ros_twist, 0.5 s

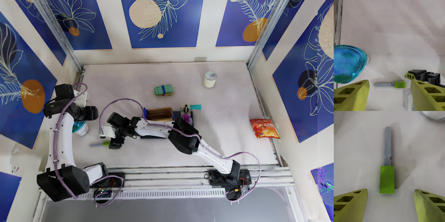R 198 295 28, -6 68 -73, 100 9 0, 55. L 259 359 205, 43 2 -90, 7 -100 1, 50. Camera -169 -15 949, 51 1 -86, -2 -100 -2

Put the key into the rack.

right_twist: {linear: {x: 0.002, y: 0.012, z: -0.015}, angular: {x: 0.00, y: 0.00, z: 0.00}}
right_gripper: {position: 0.056}
left_twist: {linear: {x: 0.000, y: 0.000, z: 0.000}, angular: {x: 0.00, y: 0.00, z: 0.00}}
left_gripper: {position: 0.051}
